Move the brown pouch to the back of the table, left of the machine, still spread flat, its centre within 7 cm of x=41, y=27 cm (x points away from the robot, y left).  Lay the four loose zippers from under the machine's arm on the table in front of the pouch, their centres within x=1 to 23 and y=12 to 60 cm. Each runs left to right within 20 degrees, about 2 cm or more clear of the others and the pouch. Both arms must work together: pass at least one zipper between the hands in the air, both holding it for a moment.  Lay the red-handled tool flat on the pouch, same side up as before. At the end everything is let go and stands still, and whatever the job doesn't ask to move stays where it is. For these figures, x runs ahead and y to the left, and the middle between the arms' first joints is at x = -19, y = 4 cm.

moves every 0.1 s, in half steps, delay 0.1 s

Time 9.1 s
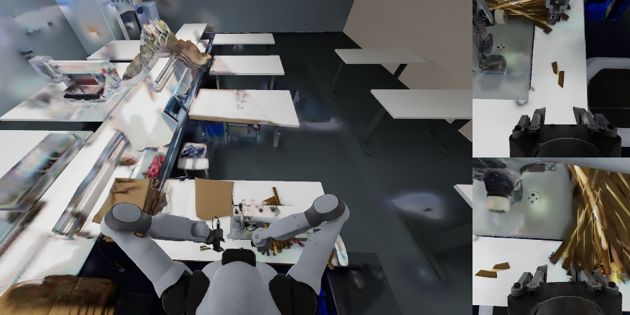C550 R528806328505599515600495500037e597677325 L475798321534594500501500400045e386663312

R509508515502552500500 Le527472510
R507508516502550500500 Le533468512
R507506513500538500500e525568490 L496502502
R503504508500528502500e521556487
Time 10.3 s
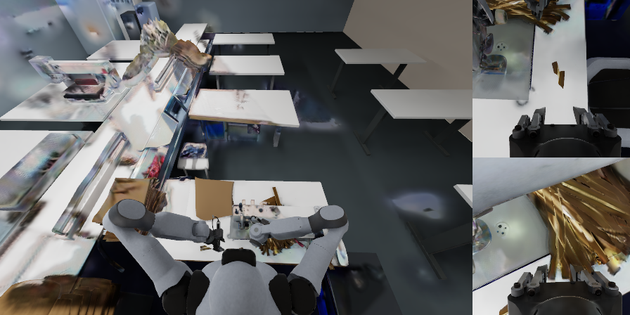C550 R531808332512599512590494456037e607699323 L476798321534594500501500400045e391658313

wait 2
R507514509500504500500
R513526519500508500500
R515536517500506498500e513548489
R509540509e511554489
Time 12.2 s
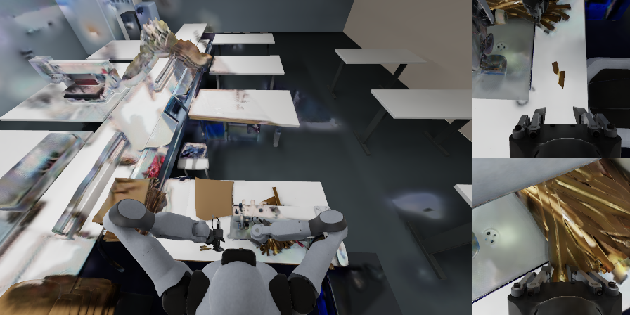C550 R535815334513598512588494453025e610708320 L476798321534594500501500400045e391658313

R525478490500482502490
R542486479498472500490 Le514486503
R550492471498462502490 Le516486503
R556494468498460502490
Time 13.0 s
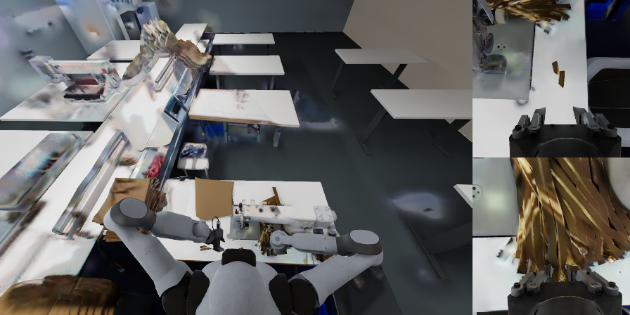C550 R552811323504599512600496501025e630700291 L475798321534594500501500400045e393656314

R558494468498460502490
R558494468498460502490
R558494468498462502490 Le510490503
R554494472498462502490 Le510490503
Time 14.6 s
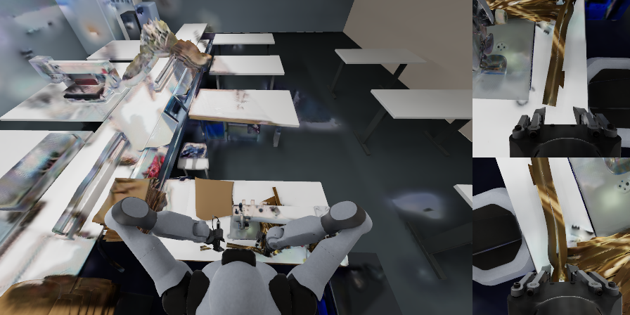C550 R533807315493600501531501595025e604667315 L476798321534594500501500400045e394655314

R384488530504472500490
R408490524504480500490
R429492519504486502490e412474522
R465496512502494502490e441474508
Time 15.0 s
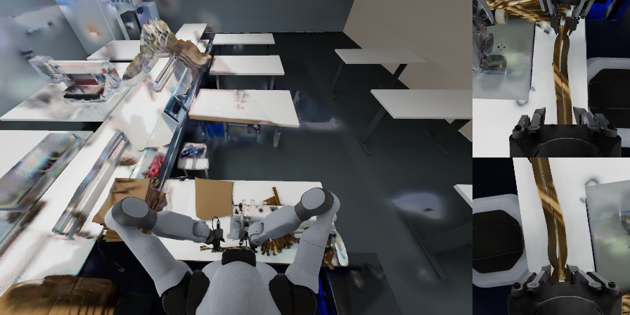C550 R512805318492600500514501599025e581662328 L476798321534594500501500400045e394655314

R491496515
R499498508
R498498506
R498498506
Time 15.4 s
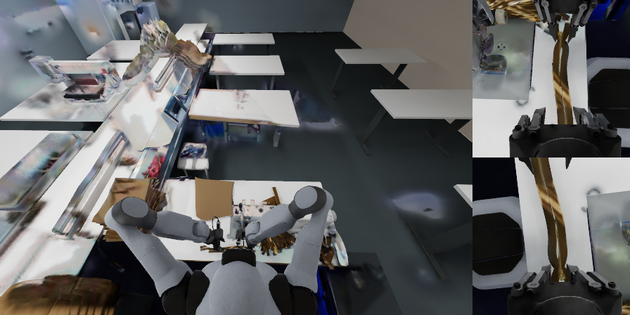C550 R510805319492600501512500599025e574660329 L476798321534594500501500400045e394655314

R498498506
R498498506
R498498504
hold
hold
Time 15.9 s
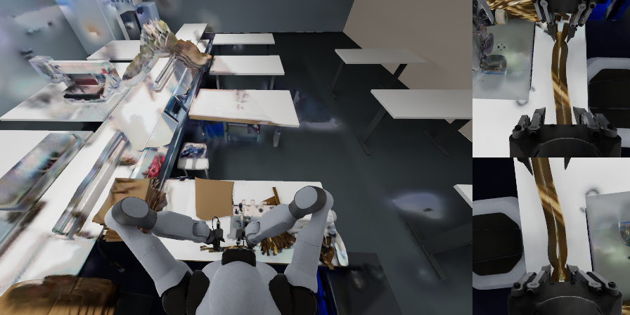C550 R510805320492600501512500599025e574659329 L476798321534594500501500400045e395656315

hold
L508516495500496500500
L519530491500492500500
L521540485
L521542487
L513526493498500500460
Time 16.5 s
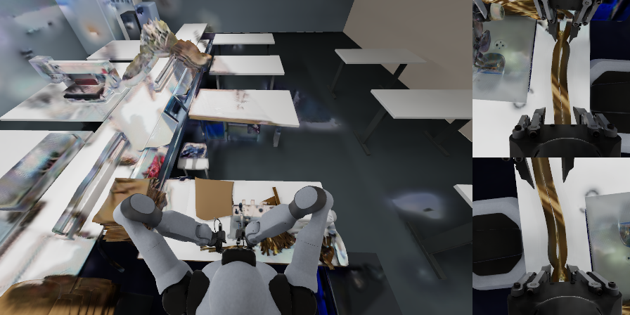C550 R510804320492600501512500599025e574659329 L479804320534594502505500400045e397660320

L506510494498500500460
L504502500500500500467
L502500498500500500476
L502500498500500500476
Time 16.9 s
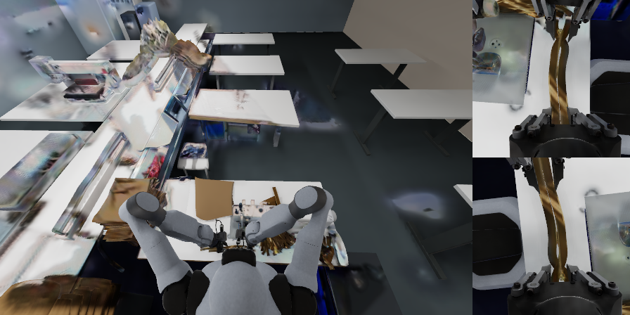C550 R510804320492600501512500599025e574659329 L480806320534594501505500400025e399663323

L502500498500500500476
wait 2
R498500498500500500514
R498500498500500500514
R500500500500500500512
R504500498
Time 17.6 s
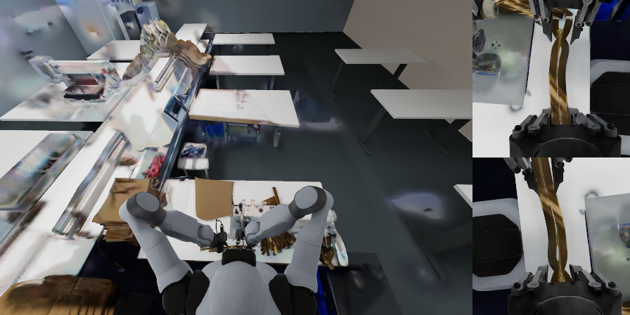C550 R509804320491600501512500599036e575659329 L480806320534594501505500400025e399663324

hold
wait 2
R520488499 L474502502
R536476500 L452502503
R564480502502512498500e523448455 L415500516
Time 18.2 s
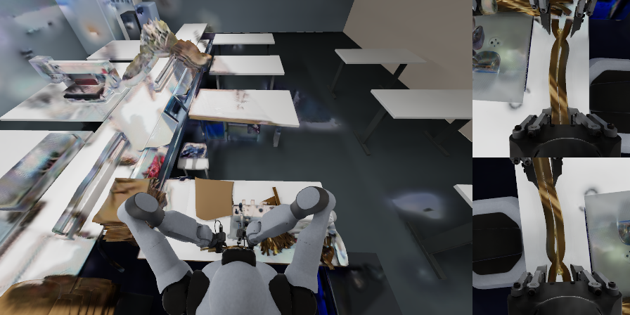C550 R512803320492600501512500599038e577657326 L477806320534594501504500400025e396662321

R586488506504520498500e523446449 L392500527
R614498508504528496500 L375504548e432486411
R624506508504536496500 L372506558502498502490e441494420
R628508506504540496500e566484440 L371506566
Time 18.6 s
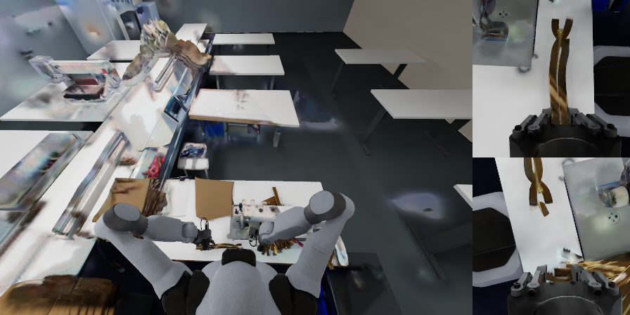C550 R530801322493600506528496596038e586650316 L456806324535594500503499400025e385659307

R626508508506538496500e558482436 L369506566
R630508511506538496500 L367506565502498502490
R628508508504540498500 L368506563e470516464
R624508510506538498500 L367506565e468526468
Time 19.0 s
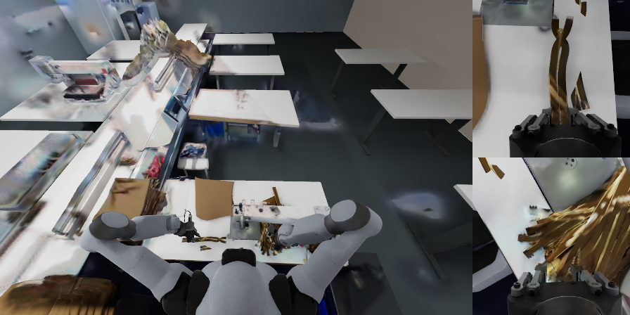C550 R556802325498599511553492585038e600648303 L431808335535594499502499400025e380658298

R617506514506536496500 L369506566502498500490
R592506508504528496500 L367506565
R567504510504520498500 L366508561
R534502506502510500500 L380512552502500504490
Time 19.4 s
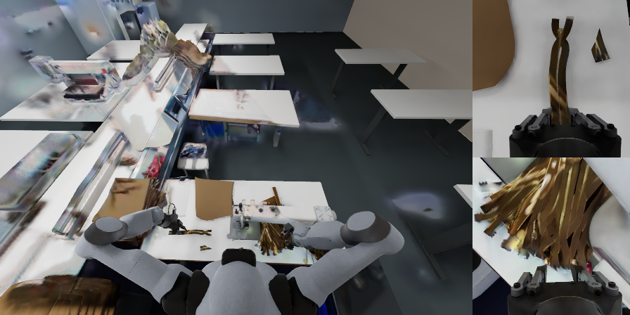C550 R577804327502599515570488571038e608647292 L406809347535594500501499400025e375664295

R512500505 L393514547e480546503
L422526529e480550503
L443538520
L467532508
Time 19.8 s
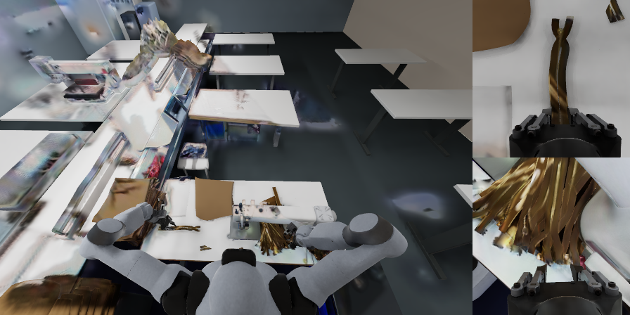C550 R580804327503599515572488568038e609647291 L388813355534594500501500400025e372671296

L480522503
L492510501500500500518
L496504502500500500518
L498500502500500500515
